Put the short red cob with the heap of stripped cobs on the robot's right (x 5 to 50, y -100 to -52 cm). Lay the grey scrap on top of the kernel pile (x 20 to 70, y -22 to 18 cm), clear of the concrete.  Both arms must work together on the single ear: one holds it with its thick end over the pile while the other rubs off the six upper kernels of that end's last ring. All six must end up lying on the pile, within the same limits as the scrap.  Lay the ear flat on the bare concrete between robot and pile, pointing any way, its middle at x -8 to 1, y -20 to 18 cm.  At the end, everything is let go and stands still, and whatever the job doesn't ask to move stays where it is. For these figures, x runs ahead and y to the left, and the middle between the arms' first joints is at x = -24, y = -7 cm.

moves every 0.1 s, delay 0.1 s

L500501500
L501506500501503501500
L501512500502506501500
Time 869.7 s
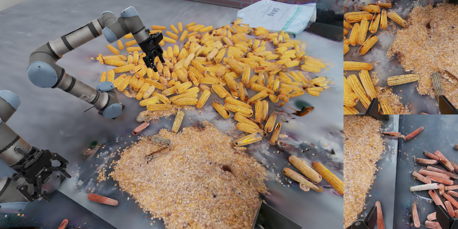C547 R405673322543588478457499410088 L482669492546587481459502409088

L502521500504511502500
L502530499505515503500
L502539498507520504500
L501548498508525505500
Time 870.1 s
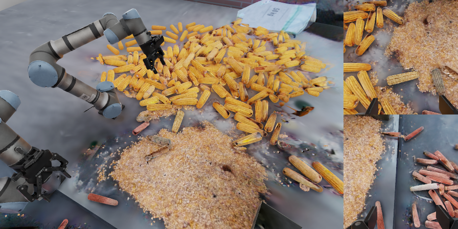C547 R405673322543588478457499410088 L482673492543588480452504412088

L500555497509529506500
L498562496509533507500
L495568494509536507500
L492572493508539507500
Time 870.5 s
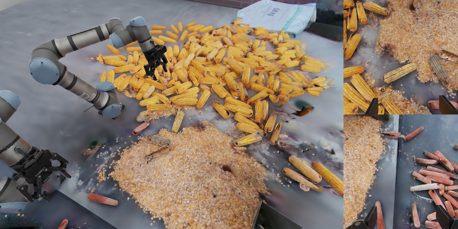C547 R405673322543588478457499410088 L483686491534591478433507426088

L488576491507542507500
L484578490506544507500
L480579489505546506500
L476579488503547506500
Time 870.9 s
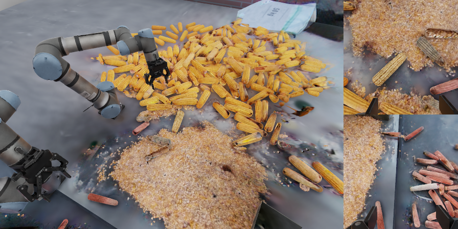C547 R405673322543588478457499410088 L480704489520595474412506453088

L472579487501548506500
L468577486500548506500
L464574486498548506500
L462570485497547505500
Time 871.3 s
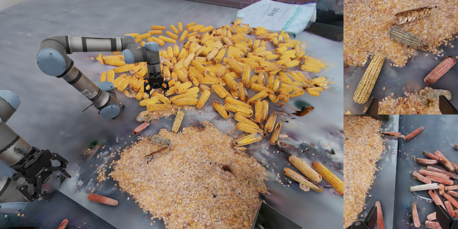C547 R405673322543588478457499410088 L474723486504596471400502492088

L460566486495545505500
L459561486494543504500
L459556487493540504500
L460550488493537503500
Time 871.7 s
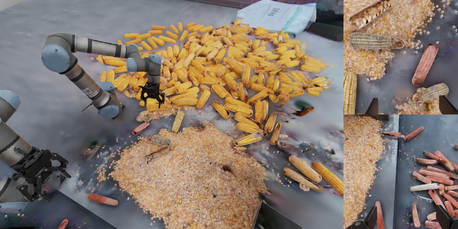C547 R405673322543588478457499410088 L465739483489595469404498529088

L462543489493533503500
L465537490493529503500
L470530492494525502500
L476524493495520502500
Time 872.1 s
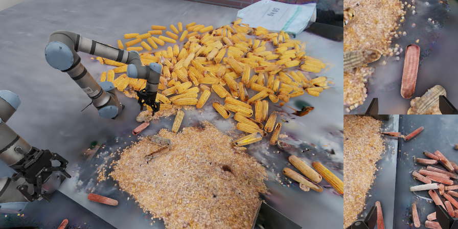C547 R405673322543588478457499410088 L455750480477592469417498555088

L482517495496514501500
L489511497497509501500
L493506498498505501500
L497503499
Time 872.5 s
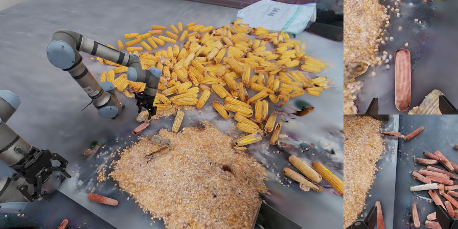C547 R405673322543588478457499410088 L451755479472591469425500566088

L498502500
hold
hold
hold
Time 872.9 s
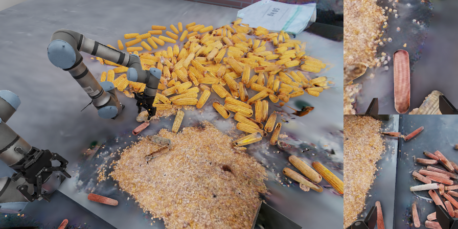C547 R405673322543588478457499410088 L450755479471590469426500567088

hold
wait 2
L501505498500500499466
L501511495500500499466
L501516493500500499466
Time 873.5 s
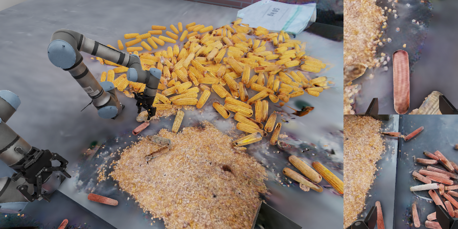C547 R405673322543588478457499410088 L450756479471590468426500567088

L501519491
L501521490500500500476
L501522489500500500491
L501517492
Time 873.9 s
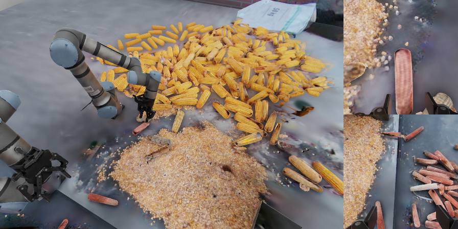C547 R405673322543588478457499410088 L450760477471591468426500567053

L500517493
L499518494
L498520495
L497522495
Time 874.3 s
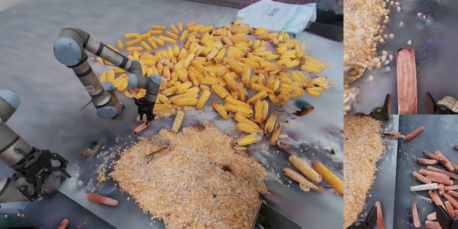C547 R405673322543588478457499410088 L450765476471590469426500567054

R500500500500500500460 L498519496
R500500500500500500460 L498516496
R500500500500500500460 L499512497
L499510497
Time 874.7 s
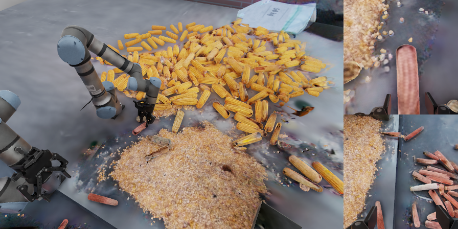C547 R405673322543588478457499410082 L449769475471590469426500567054

R500500500500500500460 L499507498
R500500500500500500471 L499504498
R500500500500500500485 L500502499500500500460
R500500500500500500486 L500501499500500500460
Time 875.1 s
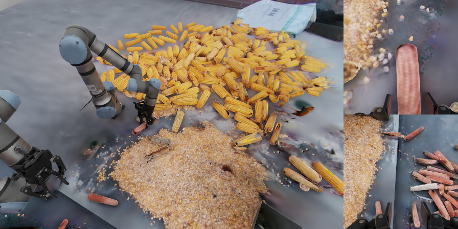C547 R405673322543588478457499410044 L449771474471590469426500567054

R500500500500500500493 L500500499500500500460
hold
L500500499500500500460
L500500500500500500467
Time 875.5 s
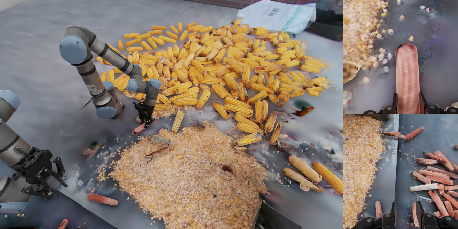C547 R405673322543588478457499410033 L449771474471590469426500567033

L501500500500500500467
L501500500500500500467
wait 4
L500494500
L500488500
L499484500
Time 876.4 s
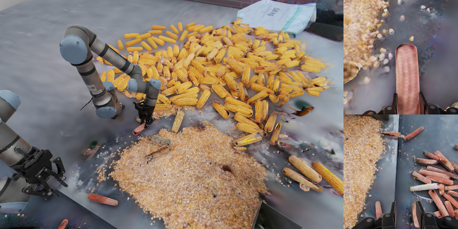C547 R405673322543588478457499410033 L449771474471590469426500567033

L499482500
L499482500
L499482500
L500485500
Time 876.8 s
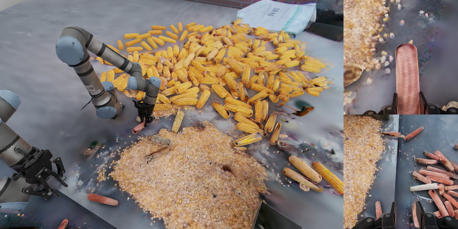C547 R405673322543588478457499410033 L449767474471590469426500567033

L500486500
L500487500
L500488500
L499489500
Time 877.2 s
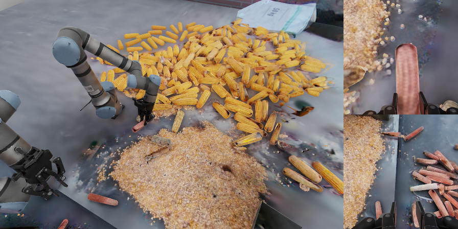C547 R405673322543588478457499410033 L449764474471590469426500567033

L499490500
L499491500
L499492500
L500492500
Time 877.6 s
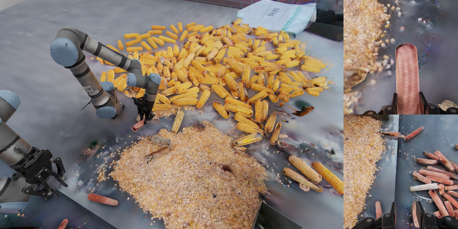C547 R405673322543588478457499410033 L449761474471590469426500567033

L500493500
L500494500
L500494500
L499495500
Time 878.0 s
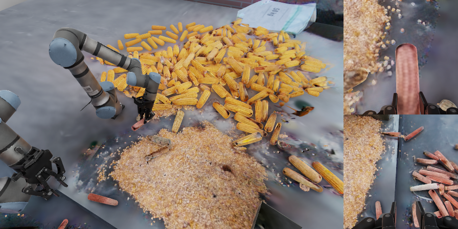C547 R405673322543588478457499410033 L449760474471590469426500567033

L499495500
L499495500
L500496500
L500496500
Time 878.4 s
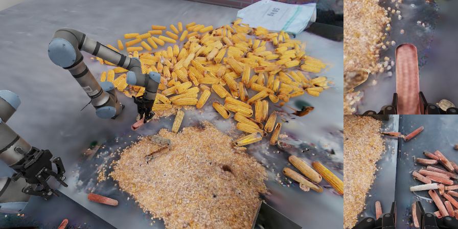C547 R405673322543588478457499410033 L449758474471590469426500567033

L500496500
L500496500
L499495500
L499495500
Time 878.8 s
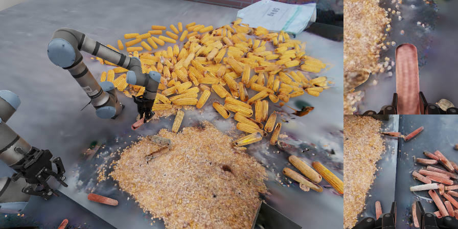C547 R405673322543588478457499410033 L449758474471590469426500567033

L499496500
L499497500
hold
hold
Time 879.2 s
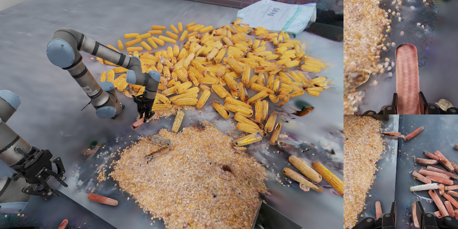C547 R405673322543588478457499410033 L449757474471590469426500567033

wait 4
L503499499
L509496496
L518490491501502499490
L530484482501503499490
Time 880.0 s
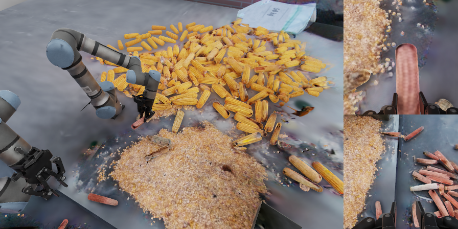C547 R405673322543588478457499410033 L450756474471591469426500567033

L542478472502504499490
L553473459502506499490
L562470444502507499490
L568469426502508499490
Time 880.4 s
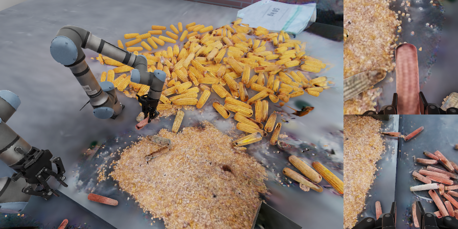C547 R405673322543588478457499410033 L459751468471591471428500570033

L571470406502509499490
L569472385501509499490
L552480405501507499490
L545484388501508499490
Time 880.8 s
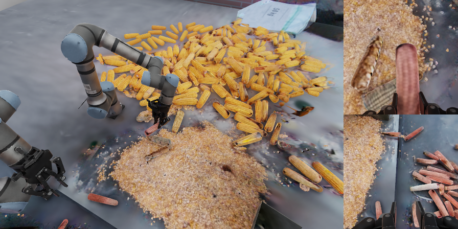C547 R405673322543588478457499410033 L476743448470592474433499575033

L535489370501509499490
L525493393500507499490
L515497370500508499490
L501502350500509500490
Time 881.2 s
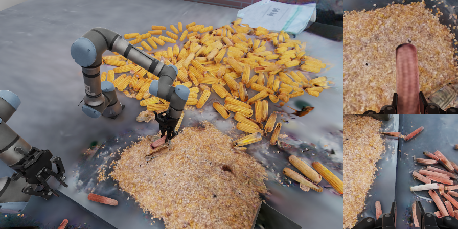C547 R405673322543588478457499410033 L486740421470592477438499579033

L497503377500507500490
L481508356500508500490
L481508393500506500490
L464513371499507500490
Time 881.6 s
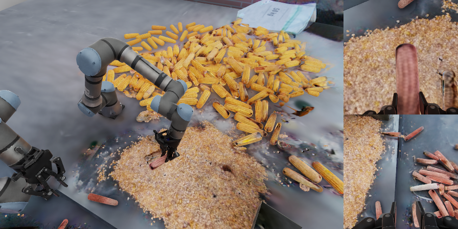C547 R405673322543588478457499410033 L486740389469593479444500583033

L469511403499506500490
L450517379499507501490
L458514408499505501490
L436520386499507501490
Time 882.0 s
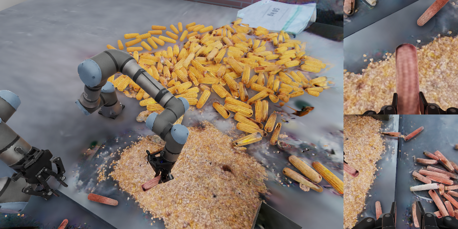C547 R405673322543588478457499410033 L478742362468592480448501586033

L448517413500505501490
L425523395500506501490
L440519421500505501490
L417524407500506502490
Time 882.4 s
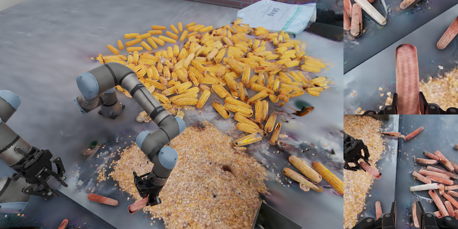C547 R405673322543588478457499410033 L464746338466592481453501588033

L398529400500507502490
L413525419500506502490
L399529418500506502490
L392530424500506502490
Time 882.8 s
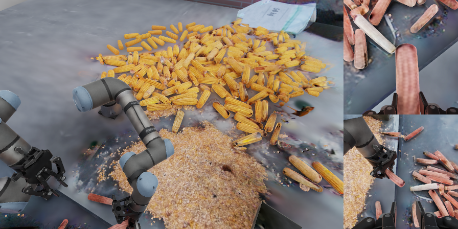C547 R405673322543588478457499410033 L444751316464592483457500590033

L414525442500505502490
L410526446500505502490
L414525454500505502490
L420523461500504502490
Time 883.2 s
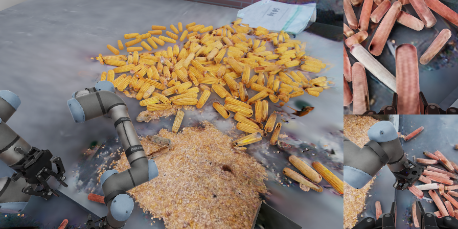C547 R405673322543588478457499410033 L421757300462591484461500592033

L435519470500503501490
L456514481
L473509489
L486506494
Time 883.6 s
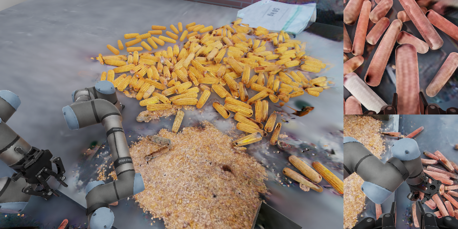C547 R405673322543588478457499410033 L405761292461591485464500593033

L493504497
L496503499
L498503499
L499502500
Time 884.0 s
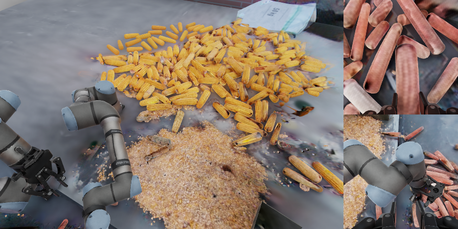C547 R405673322543588478457499410033 L403762291461591485464500593033

hold
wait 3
L501506501
L501512501
L501517500
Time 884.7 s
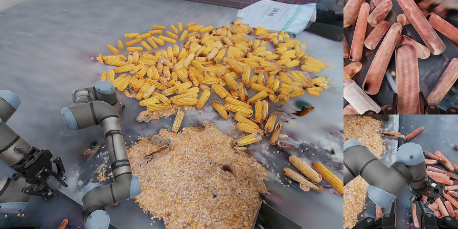C547 R405673322543588478457499410033 L402763291461591485464500593033

L501521500
L501524500
L501525500
L501525500
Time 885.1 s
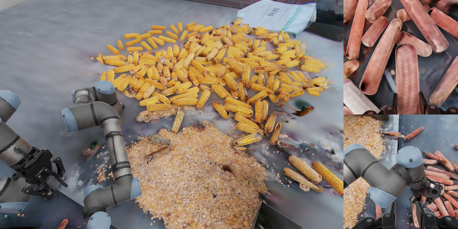C547 R405673322543588478457499410033 L402768291461591485464500593033

L501521500
L501521500
L501521500
L501519500
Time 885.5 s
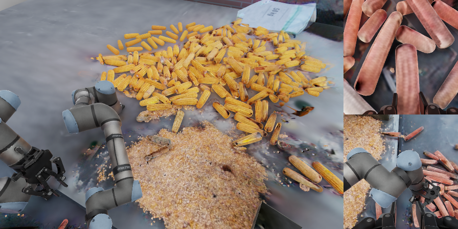C547 R405673322543588478457499410033 L402773291461591485464500593033

L501516500
L501512500
L501510500
L501509500
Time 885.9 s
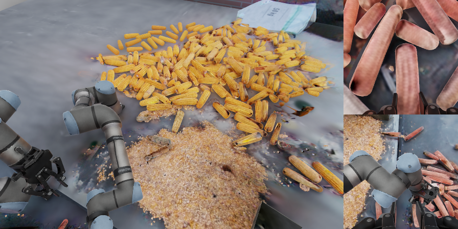C547 R405673322543588478457499410033 L402777291461591485464500593033

L501507500
L501505500
L501503501500500500519
L501503501500500500519
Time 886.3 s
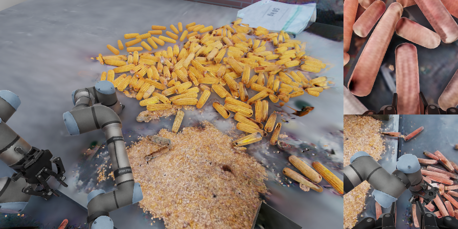C547 R405673322543588478457499410033 L402778291461591485464500593033

L501502501500500500519
L500502501500500500519
L500502501500500500518
hold
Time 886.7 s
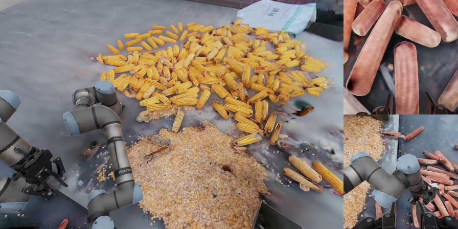C547 R405673322543588478457499410033 L402779291461591485464500593051

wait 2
L500498499
L500498499
L501498499
L501498499
hold
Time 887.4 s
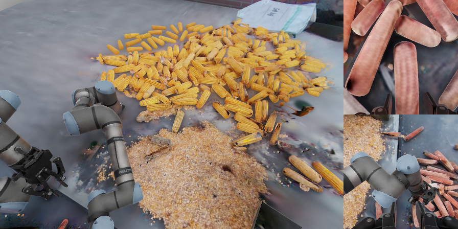C547 R405673322543588478457499410033 L402779291460591485464500593052

L500493500
L500488500
L500483501
L500477500
